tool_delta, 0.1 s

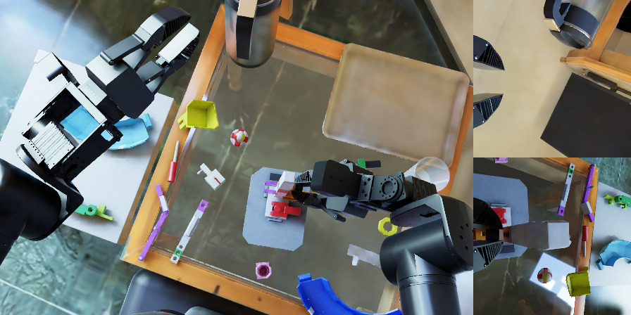R 120 951 124, -58 80 13, 20 -1 98, 13. L -70 657 309, 71 -1 71, -29 -92 27, 28. Camera 1086, 0 98 19, 100 0 0

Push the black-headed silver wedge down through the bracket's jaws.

R495500502501499499487 L500500500500500500501
